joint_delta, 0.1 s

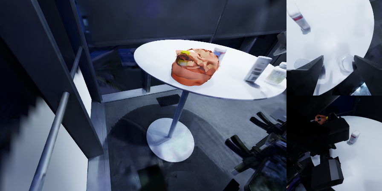R joints -39 84 66 -38 -1 -1, 295 -237 135, 44 -34 -83, -61 -79 0, 65. Camera 213 535 279, 64 -44 -63, -54 -84 4

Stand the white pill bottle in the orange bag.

R454463457496511511501
